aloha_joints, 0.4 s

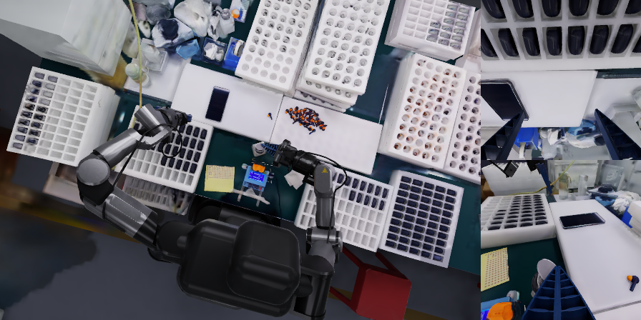R joints -21 -24 11 -87 92 -66 15, 389 5 139, 17 91 -38, 98 -18 0, 0. L joints -69 90 -88 -101 -100 -40 54, 428 399 140, 34 0 -94, 0 100 0, 89. Camera 245 76 1287, 5 1 -100, 27 -96 1
[-1.209, 1.572, -1.527, -1.763, -1.748, -0.691, 0.940, 0.88, -0.372, -0.421, 0.198, -1.524, 1.602, -1.160, 0.253, 0.00]

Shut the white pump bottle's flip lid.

[-1.209, 1.572, -1.527, -1.763, -1.748, -0.691, 0.940, 0.89, -0.345, -0.419, 0.201, -1.531, 1.603, -1.154, 0.235, 0.00]
